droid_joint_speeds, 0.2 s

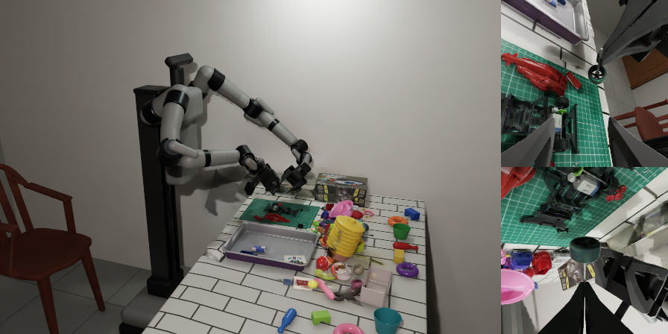R joints -29 49 -48 -118 -112 -40 -9, 440 -21 131, 41 58 -71, -62 75 25, 1. L joints -50 20 -64 -41 51 10 -88, 451 47 99, -35 -88 -31, -74 6 66, 44. Camera 908 -1657 834, -32 88 -34, 94 34 0

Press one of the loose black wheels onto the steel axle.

[-0.41, -0.10, -0.31, 0.01, -0.17, -0.82, 0.05, 1.00, 0.00, 0.00, 0.00, 0.00, 0.00, 0.00, 0.00, 0.50]
